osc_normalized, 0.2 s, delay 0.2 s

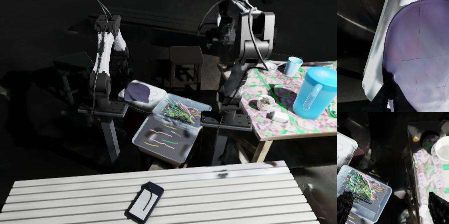R 282 -217 757, 45 7 -89, 14 -99 -1, 92. L 397 308 395, -2 1 -100, 7 -100 -1, 9. Camera -716 -136 1229, 74 11 -67, 15 -99 0

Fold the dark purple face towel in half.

[0.000, 0.000, 0.000, 0.000, 0.000, 0.000, -0.96, -0.003, -0.063, 0.118, 0.005, 0.010, 0.026, 1.00]
